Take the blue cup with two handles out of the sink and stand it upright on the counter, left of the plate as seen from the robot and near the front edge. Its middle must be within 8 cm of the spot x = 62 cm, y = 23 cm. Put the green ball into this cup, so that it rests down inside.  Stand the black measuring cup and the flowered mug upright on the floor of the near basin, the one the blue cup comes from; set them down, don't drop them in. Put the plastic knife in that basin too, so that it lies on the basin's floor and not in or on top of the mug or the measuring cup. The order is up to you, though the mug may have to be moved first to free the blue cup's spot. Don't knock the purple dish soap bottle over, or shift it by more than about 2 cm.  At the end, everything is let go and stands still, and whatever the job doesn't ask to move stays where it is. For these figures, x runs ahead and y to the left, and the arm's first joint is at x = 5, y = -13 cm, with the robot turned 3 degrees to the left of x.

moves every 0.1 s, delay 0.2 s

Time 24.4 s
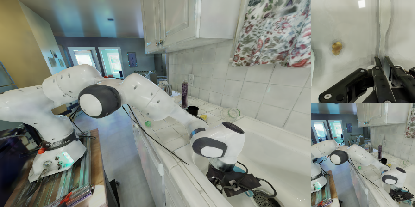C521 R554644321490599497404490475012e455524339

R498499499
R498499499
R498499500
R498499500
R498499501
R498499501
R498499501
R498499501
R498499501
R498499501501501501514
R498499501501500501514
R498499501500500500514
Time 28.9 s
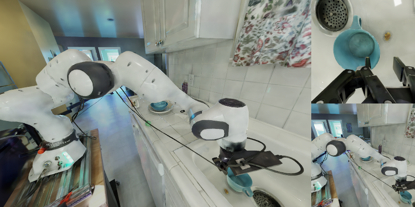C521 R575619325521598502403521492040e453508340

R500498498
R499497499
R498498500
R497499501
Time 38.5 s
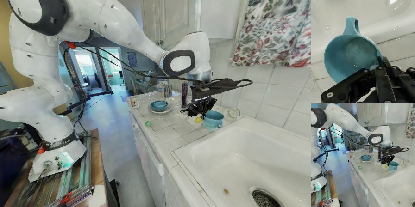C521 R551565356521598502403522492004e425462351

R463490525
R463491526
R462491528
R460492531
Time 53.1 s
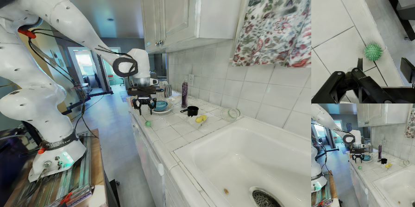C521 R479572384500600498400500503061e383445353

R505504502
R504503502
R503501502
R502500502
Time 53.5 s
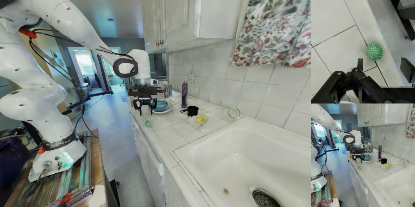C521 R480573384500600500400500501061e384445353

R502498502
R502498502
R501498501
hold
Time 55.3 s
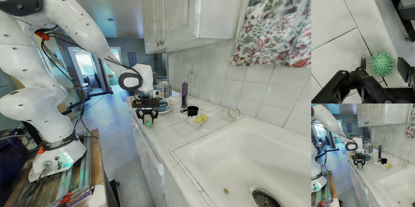C521 R481589384498600499400498501052e396448358

R500499499501500498460
R500499499500500498468
R500499499500500498469
R499500499500500499469
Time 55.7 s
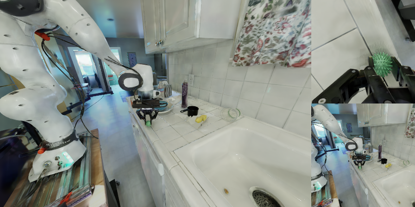C521 R482589384499600500400499501031e397448358

R498500499
R497500499
R498499499
R498499499
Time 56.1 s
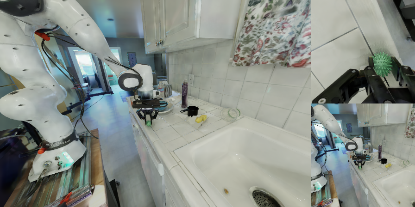C521 R482589384499600500400499501031e397448358

R498489499
R499479499
R497464506
R494452513
R494459512
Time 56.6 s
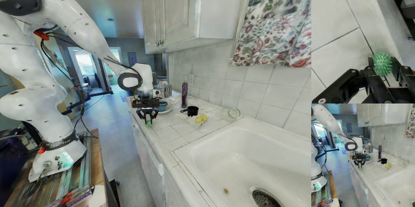C521 R482587384501600500400501502031e395447357

R495471510
R496485506
R496495503499502503490
R496499503499502503490
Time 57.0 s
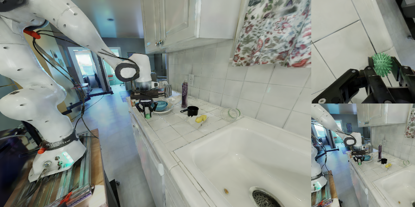C521 R482576387502600501400502499031e387446355

R498499503499502502490
R501498504
R502498503
R502499502
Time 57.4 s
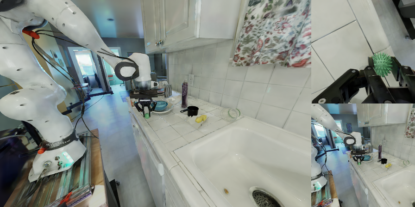C521 R480576387500600500400500501031e387446355

hold
R501502499
R501502499
R501502499
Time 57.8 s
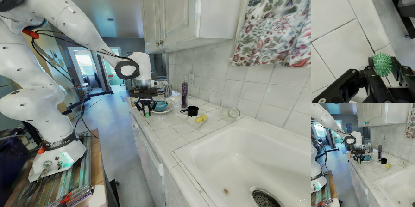C521 R481575387500600500400500501031e387446355

hold
hold
hold
hold
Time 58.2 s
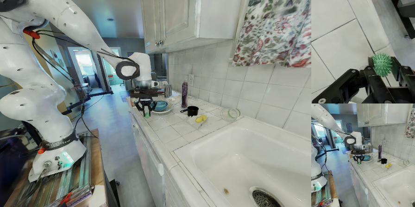C521 R481576387500600500400500501031e387446355

R499493513
R497487526
R495485531
R492486538
R490487541
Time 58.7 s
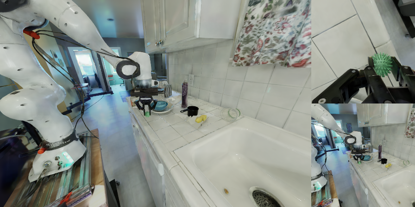C521 R481575391500600500400500501031e387446355

R490488544
R492491533
R492493534
R493495536
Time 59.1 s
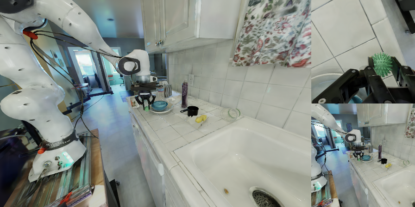C521 R478570405501600500400501501031e387446357

R492496543
R494497534
R493497536
R493496538
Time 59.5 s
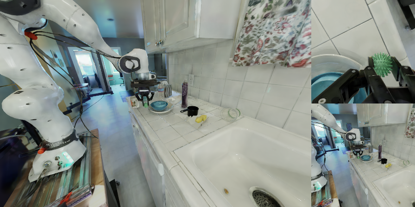C521 R477569414501600500400501501031e387446359

R492495543
R494496534
R494496536
R494495537
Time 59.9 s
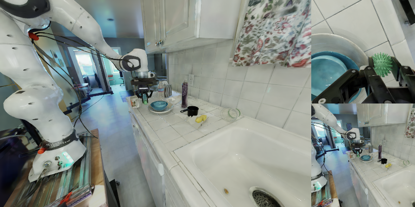C521 R474567427501600500400501501031e390447362

R493494543
R495496534
R495496535
R495496536
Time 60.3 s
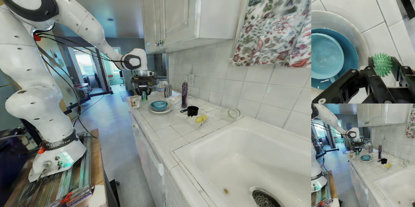C521 R472566437501600501400501501031e392448365

R495494541
R496495532
R496495534
R497496536
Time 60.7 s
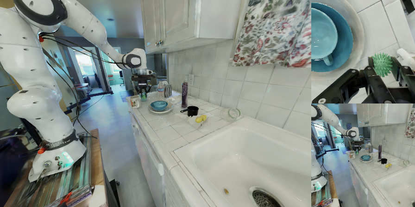C521 R470564448500600502400500501031e395449369

R496495542
R498496533
R497496535
R497496537
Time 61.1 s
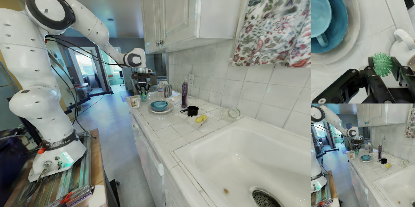C521 R468563459500600502400500502031e398451373

R496495543
R497496534
R497497536
R498497538
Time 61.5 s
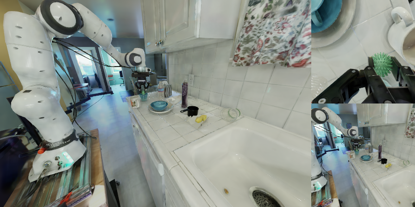C521 R465561472500600502400500501031e401454379

R497496544
R498496535
R497498538
R498500540
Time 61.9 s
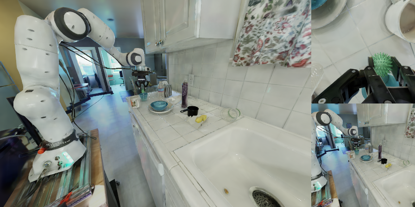C521 R464560482499600501400499502031e404458384

R497500542
R498500537
R499505531
R500509525
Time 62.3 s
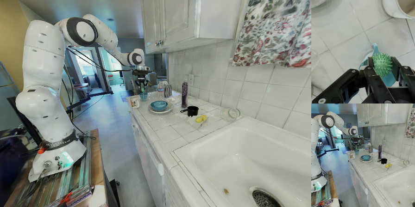C521 R462560492499600501400499502031e407462390

R501511521
R501510518
R501508515
R500505513
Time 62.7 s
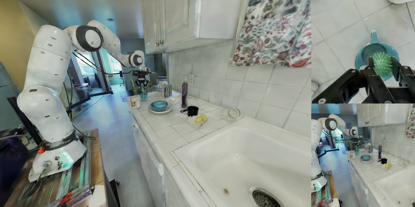C521 R461563499499600501400499502031e409467395

R500504511
R500503511
R500503510
R500503509
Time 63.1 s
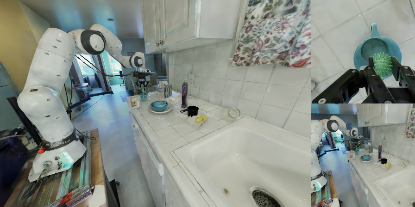C521 R461565502499600501400499502031e410470397

R500502507
R501500504
R501499503
R501498502
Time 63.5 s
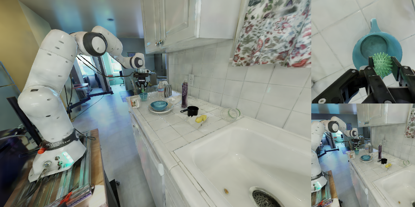C521 R460567504499600501400499502031e411471399

R501497501
R501498501
R500498501
hold
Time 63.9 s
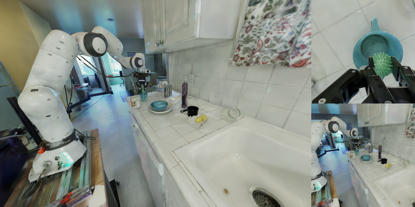C521 R461566504499600501400499502031e411472399

hold
hold
hold
hold
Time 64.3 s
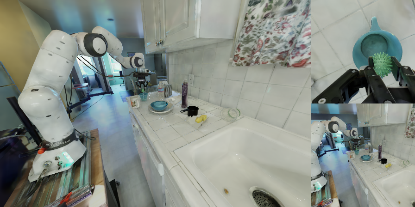C521 R461566505500600500400500501031e411472400

R501512499
R500524499
R500523500
R500527501
R500526502
R500524502
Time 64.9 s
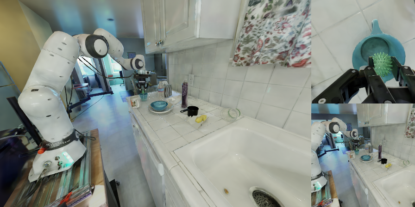C521 R461571504499600498400499501031e412474401

R500521502
R500518501
R500514501
R500512501
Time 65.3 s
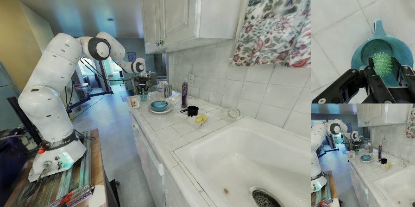C521 R461578504499600498400499501031e413476402

R500511501
R499510501
R499510500
R499510500
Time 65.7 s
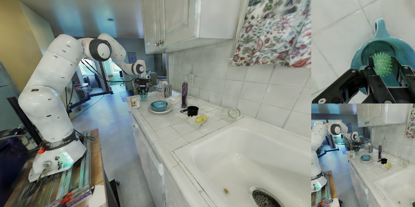C521 R461581504499600498400499501031e413477403

R500508500502500499514
R500505500502500499513
R500503501503500498513
R500502501503500498508
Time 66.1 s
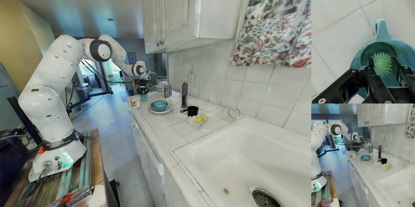C521 R461583504498600497400498501034e414478403

R500502501503500498500
R499502500
R499501499
R499499498
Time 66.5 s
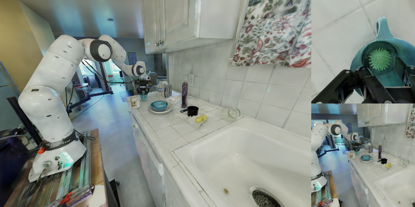C521 R461584505499600499400499501044e414478403

R499497497
R499496497
R499496497
R499498498
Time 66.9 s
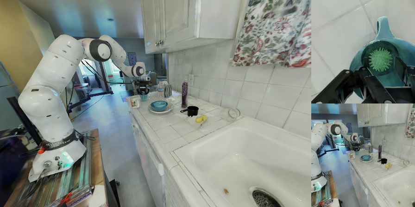C521 R461585505500600500400500501044e413477403

hold
hold
R500502501
R501501502
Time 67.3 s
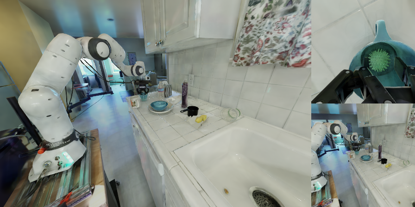C521 R461583504500600500400500501044e413476402

R501501502
R501501502
R501501502
R501485502
R501470502
R497448497497501501500
R492431489493501502500
R480432472489502502495
R469439458487503503495
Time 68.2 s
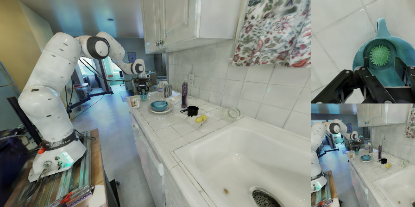C521 R462574504502600499400502502044e411473401

R465458451487503503500
R464473449488503503500
R465484448488503503500
R472491458491502503500
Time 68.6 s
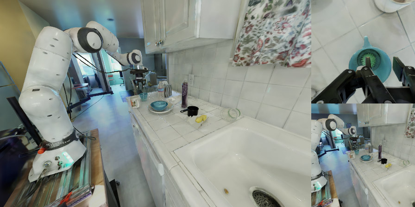C521 R456559495502599489400502504039e406467397

R472492458491502503500
R470491456491502503500
R469490455490503503500
R471490461492502503500
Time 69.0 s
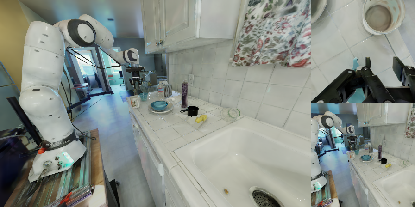C521 R449556484501598480400502506039e402461392

R474496466493502503500
R477503472494502503500
R479507475494502503500
R481508479495502503500
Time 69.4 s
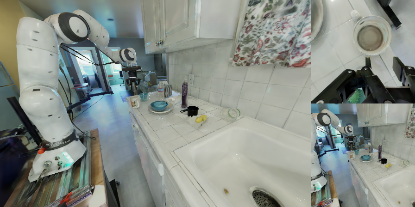C521 R444555475500596474400502508039e398457388

R484506482495501503500
R486503485496501503500
R487502487497501503500
R488501488497501503500
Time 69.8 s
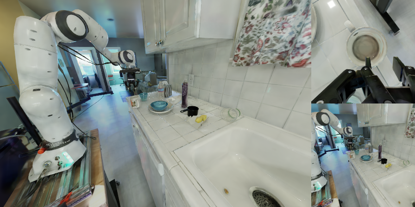C521 R441559470499595469400502509039e397456386

R487501488497501502500
R488500489497501502500
R489498491498501502500
R491496493
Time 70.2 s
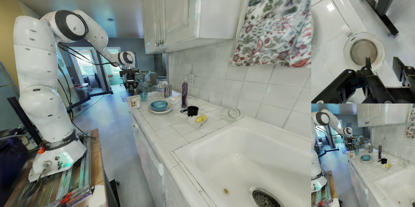C521 R439561468498595467400502509039e397456386

R492495494
R493495495
R493495495
R493496496
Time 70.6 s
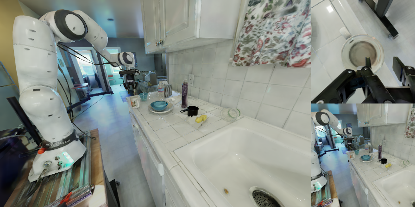C521 R439561467498594467400502510039e396456386

R493497497
R495498498
R497500499
hold
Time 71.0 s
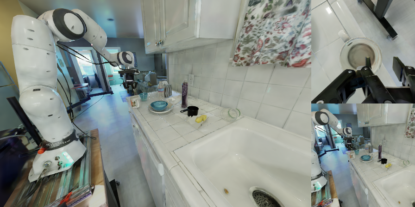C521 R438560466498594466401501510039e396455385

hold
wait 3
R501515498
R500530496
R500539496
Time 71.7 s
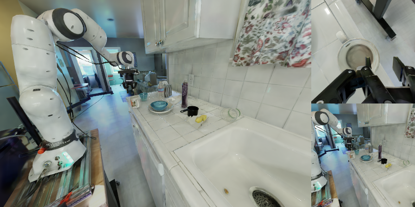C521 R437560465497594466401500510039e396455385

R501539499
R502534501
R504524503502500499492
R505516505502500498492
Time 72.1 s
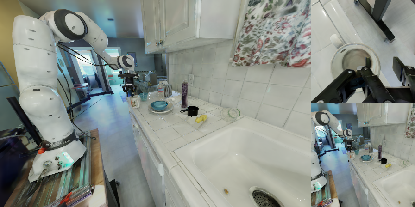C521 R435568462495593464401499510039e397456386

R506510506502500498462
R506507507502500497469
R506506507502500497471
R506506507502500498481
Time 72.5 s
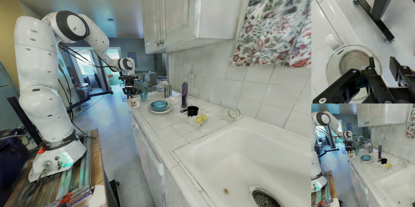C521 R435572462494593464401498510024e398457387

R506506506501500498490
R505506505501500498492
R505506505501500498492
R505506505501499498492
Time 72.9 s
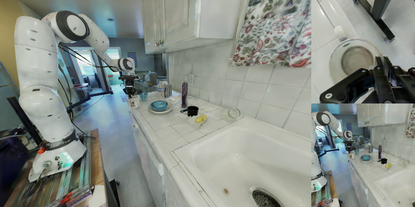C521 R435572462495594465401498510008e397457386

R505506505
R505506504
R505506504
R505506504
R505497504
R505488504
R509473499
R513458493501498498492
R512460492
R508465490499497499492
R504475491499497500492
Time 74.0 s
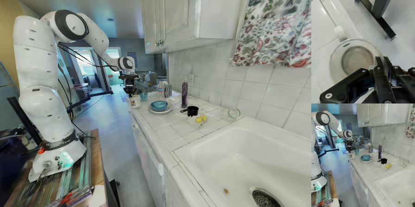C521 R438568463496594467401500511008e397456385

R501483493498497501492
R501487493498497501492
R501488493498497501492
R501488495498497501492
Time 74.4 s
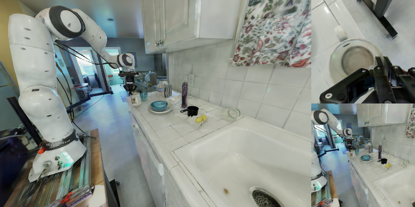C521 R438564462497594467401500511008e395454383

R502490497
R501493500
R501497501
hold
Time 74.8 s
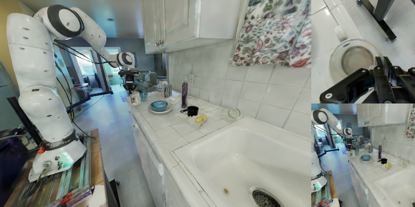C521 R438562460497594466400500509008e395454383

R500502501
R500502501
R508495490
R515489479500498500492
R518485474
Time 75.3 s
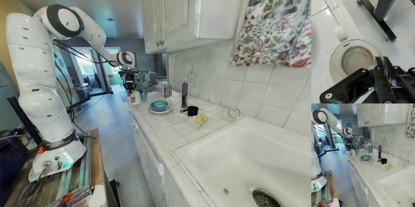C521 R439561460497594466400499508008e395454382

R522483466
R523484460501498499492
R524486455501497499492
R517490463500497499492
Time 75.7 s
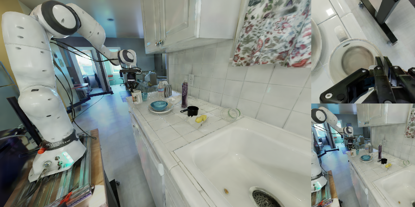C521 R445557455496594465400499507008e394452379

R517493463500497498492
R518494462501497498492
R521495459501497498492
R518497466501497499492
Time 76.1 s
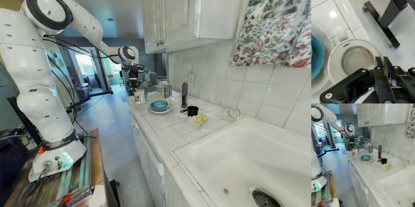C521 R452553444497594465400499505008e392450374

R520498466502497498492
R522499465502497498492
R525499462502497498492
R521500470503497498492
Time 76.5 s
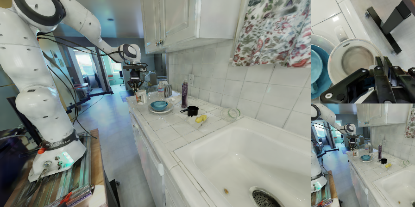C521 R458551433497593464400498503008e390448369

R523501469503497497492
R524502468503496497492
R526502464503496497492
R521503471503497497492
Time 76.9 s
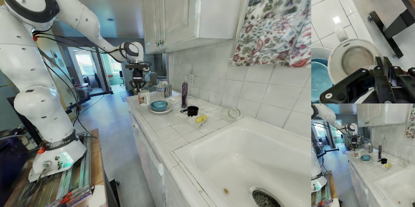C521 R465550423497593463400497501008e389447366

R522503470503497497492
R524504468503496497492
R527504465503496497492
R522504471503497497492
